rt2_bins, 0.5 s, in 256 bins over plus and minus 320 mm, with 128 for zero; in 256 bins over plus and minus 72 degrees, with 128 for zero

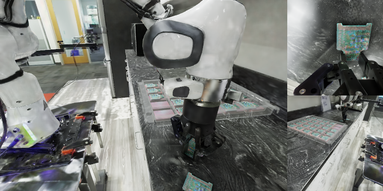R 501 -286 13, -9 -5 -99, 51 -86 0, 29. Camera 334 -521 324, 17 88 -45, 98 -21 -3

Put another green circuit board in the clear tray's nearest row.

0 128 129 143 127 128 132 255
